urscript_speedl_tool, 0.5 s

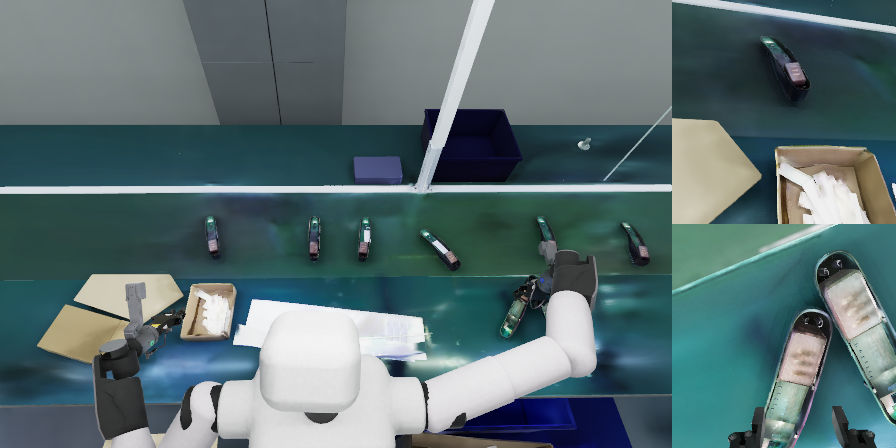R 633 1163 485, 2 100 3, 94 -1 -34, 54. L -466 1143 430, 15 69 70, 98 -20 -2, 26. Camera 1258, 1 83 55, 100 -2 0

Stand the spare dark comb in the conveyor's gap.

speedl(in_tool([0.009, -0.005, 0.033, 0.00, -0.01, 0.32]), a=5) # right
rq_move(60) # right
speedl(in_tool([0.000, 0.001, 0.000, 0.00, 0.00, 0.00]), a=5) # left
rq_move(161) # left
